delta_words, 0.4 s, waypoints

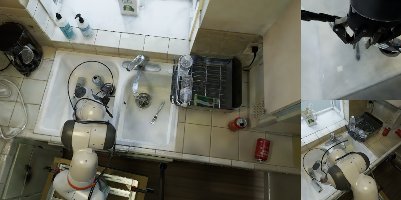R -371 1484 388, 5 100 -2, 44 0 90, 44. Camera 1289, 0 96 29, 100 0 0

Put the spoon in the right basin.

R right 4 down 33 near 6 cw 3 open 1
